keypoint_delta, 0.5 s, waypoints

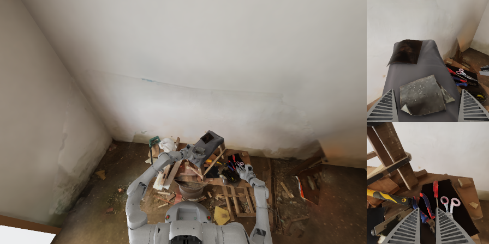R 473 1300 607, -7 67 74, 100 5 5, 28. L 103 1137 692, 66 58 48, 62 -4 -79, 118. Camera 1460, -3 73 68, 100 4 0

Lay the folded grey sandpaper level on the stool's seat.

R500500500496500500504500500 L463434471502499496497500504
